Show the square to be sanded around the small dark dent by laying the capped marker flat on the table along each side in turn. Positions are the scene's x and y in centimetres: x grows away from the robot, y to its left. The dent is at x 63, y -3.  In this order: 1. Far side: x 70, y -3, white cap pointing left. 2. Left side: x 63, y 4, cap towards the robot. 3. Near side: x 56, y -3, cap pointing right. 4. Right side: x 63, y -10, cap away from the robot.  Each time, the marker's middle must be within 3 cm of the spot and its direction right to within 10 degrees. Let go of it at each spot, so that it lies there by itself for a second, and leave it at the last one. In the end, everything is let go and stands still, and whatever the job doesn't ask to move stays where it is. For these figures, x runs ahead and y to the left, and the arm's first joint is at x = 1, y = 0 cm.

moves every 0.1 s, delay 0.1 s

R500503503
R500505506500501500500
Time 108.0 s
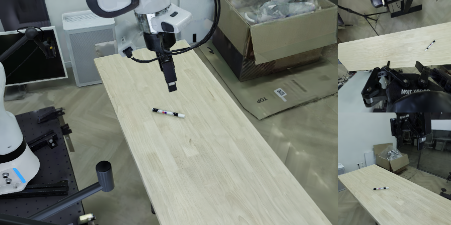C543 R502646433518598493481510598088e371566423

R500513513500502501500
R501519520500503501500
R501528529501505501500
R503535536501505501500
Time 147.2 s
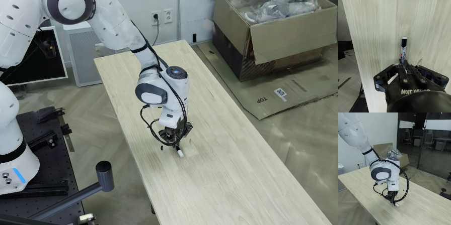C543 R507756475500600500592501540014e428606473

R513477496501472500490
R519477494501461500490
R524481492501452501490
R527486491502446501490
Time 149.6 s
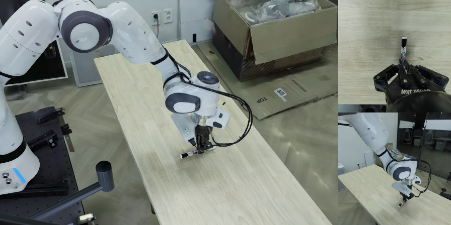C543 R530754465499600499463501593014e443612455

R502507507501497499540
R502507506501498499540
R502505503501498499533
R503503501501499499525
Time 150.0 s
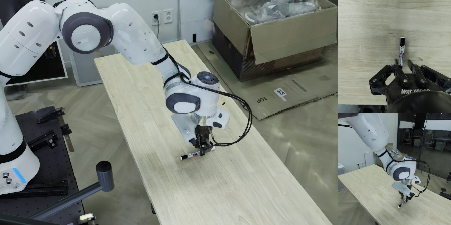C543 R530756467499600499461500592045e444613455

R503501500501500499516
R502500500501501499507
hold
hold
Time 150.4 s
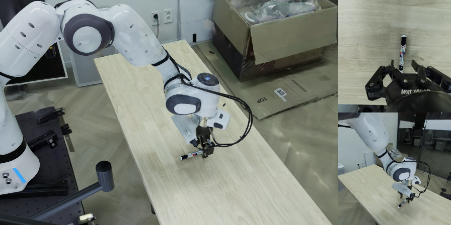C543 R531756467500600500460500592066e444613455

R498500502
R498500501
R498500500
hold
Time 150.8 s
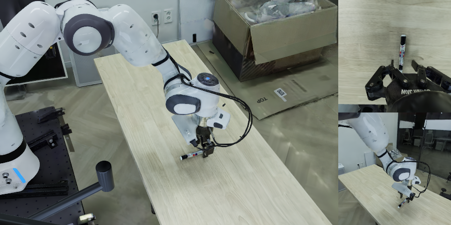C543 R531756467500600500460500592066e444613455

hold
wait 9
R500493500
R500487500
R500474500
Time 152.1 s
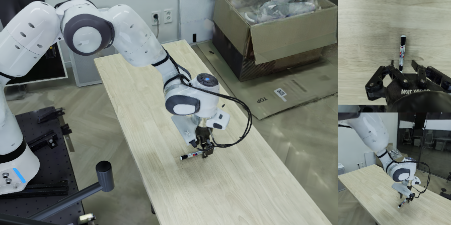C543 R531757467500600500461500592066e444613455

R499463500
R497452499
R493446498
R490445497498499503500
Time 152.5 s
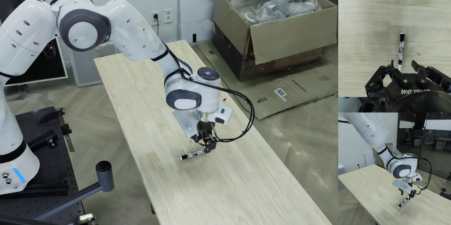C543 R534749468502600502461499592066e442609454

R489447496497499503500
R488455495497499503500
R488462494497500503500
R489474494497500503500
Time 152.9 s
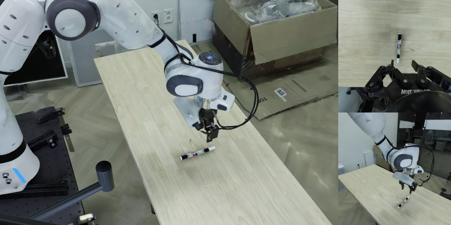C543 R534735469502600503460499592066e437601453

R490482494496500503500
R491489494496500503500
R491493494496500503500
R492495494496501503500
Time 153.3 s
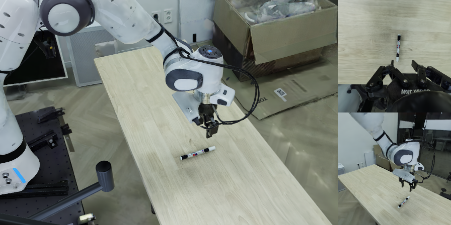C543 R533730468502600503459498591066e435598452

R493495494496501503500
R493494494497501502500
R494494495497501502500
R495494496497501502500
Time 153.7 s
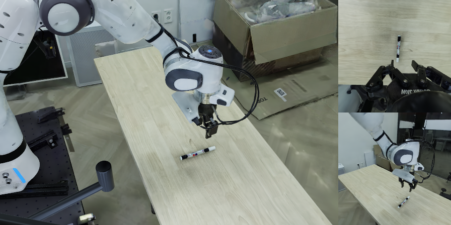C543 R532730468501600502459499591066e435597452

R496496498
R498498499
hold
hold
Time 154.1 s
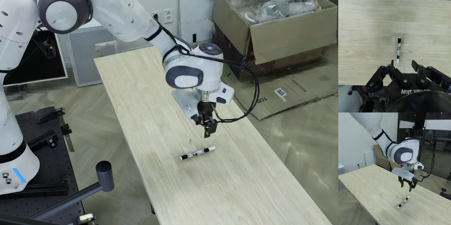C543 R531728467500600499460500592066e434596452

hold
hold
hold
hold
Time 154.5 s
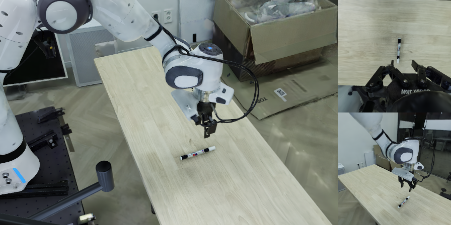C543 R531729467499600499460501592066e434596452

hold
hold
hold
hold
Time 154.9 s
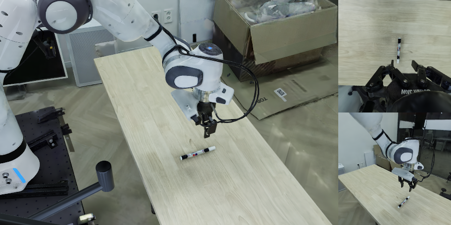C543 R531729467499600499460501592066e434596452

hold
hold
hold
hold
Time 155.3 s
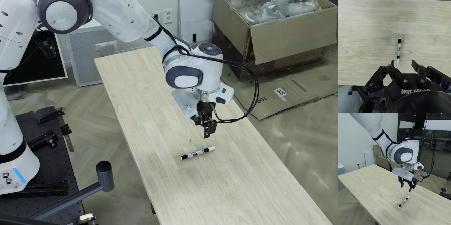C543 R531729467499600499460501592066e434596452

hold
hold
hold
hold
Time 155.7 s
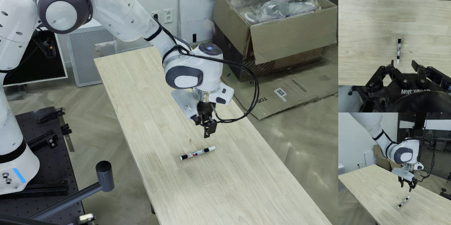C543 R531729467499600499460501592066e434596452

done
